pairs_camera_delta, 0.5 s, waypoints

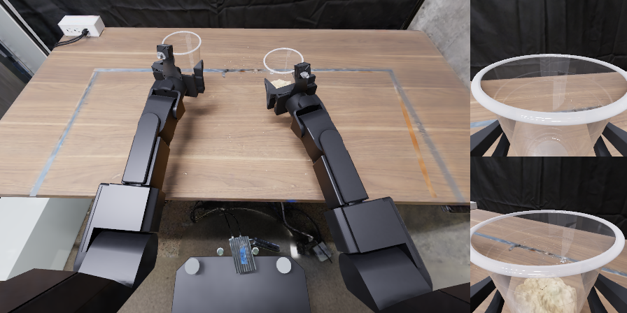R 122 -210 562, -32 -81 49, 94 -32 8, 79. L -130 -254 565, 20 -85 49, 98 17 -10, 78. Base. Camera 492, 0 -50 -87

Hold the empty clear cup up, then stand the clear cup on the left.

R: position x=-6 y=-13 z=-37 rotation rx=+5.0 ry=+7.3 rz=-11.2 grip=-2 | L: position x=+33 y=+23 z=-38 rotation rx=-0.3 ry=+4.5 rz=+10.7 grip=-3 | base forward=+0 left=+0 turn_left=+0.0
